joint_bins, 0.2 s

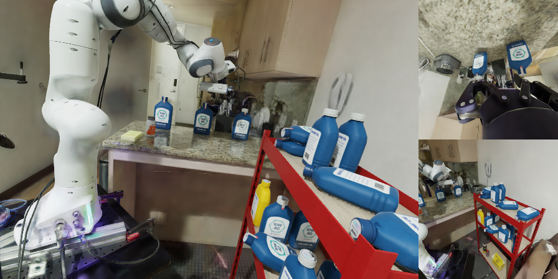R joints 6 1 -3 -114 33 157 -45, 716 41 255, 68 23 -70, -33 94 -1, 74. Camera -196 -661 342, 75 61 -27, 66 -74 15

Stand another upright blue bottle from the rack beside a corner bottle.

124 122 126 122 122 130 137 218
